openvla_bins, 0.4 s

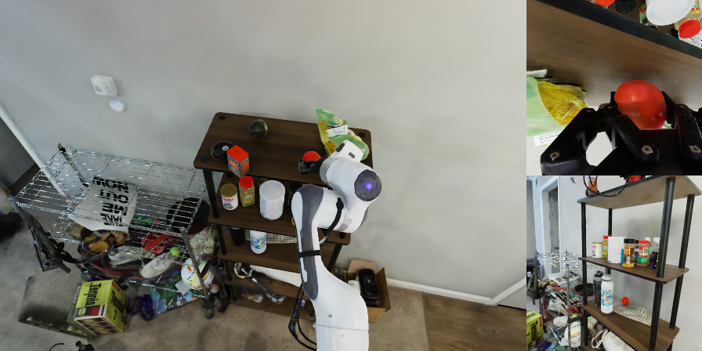R 159 -47 1013, -22 -21 95, -96 21 -18, 54. Camera 1469, 0 -65 -76

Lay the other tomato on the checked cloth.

133 129 102 128 128 128 156
